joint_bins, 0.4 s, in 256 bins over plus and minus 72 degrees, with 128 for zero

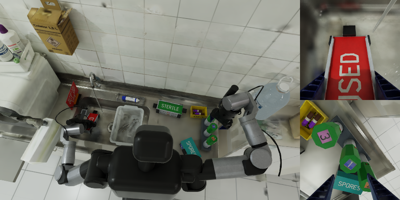R joints -67 -106 40 -101 -113 102 -24, 286 -404 218, 0 0 -100, -69 -72 0, 61. L joints 6 46 16 -98 56 59 105, 373 462 -85, 57 -7 -82, -12 -99 0, 80. Camera -109 -14 1239, 47 1 -88, 5 -100 1

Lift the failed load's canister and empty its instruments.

128 128 128 128 128 128 128 149 127 126 125 134 127 125 131 156
